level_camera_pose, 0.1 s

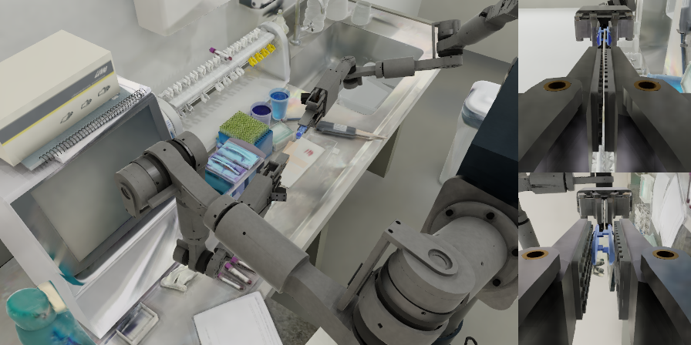R 114 755 867, -47 0 -88, 0 100 0, 11. L 54 755 740, 44 0 90, -1 100 0, 1. Camera 961, 0 73 68, 100 0 0
R528689467453500412500600500011 L513689435544500590499600500001

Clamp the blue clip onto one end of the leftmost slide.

R527689465453500412500600500010 L513689435544500590499600500000
